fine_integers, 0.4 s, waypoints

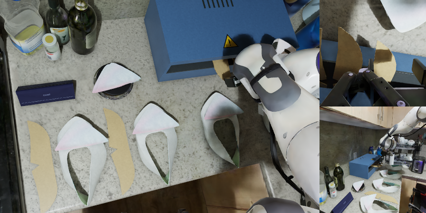R 631 -250 144, 28 10 -95, -36 93 -1, 62. Camera 301 203 953, 27 -23 -94, -6 -97 22
63111,-24995,14377,-5204,27949,641,6191

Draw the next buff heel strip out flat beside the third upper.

63791,-25379,13801,-5398,27854,606,6162
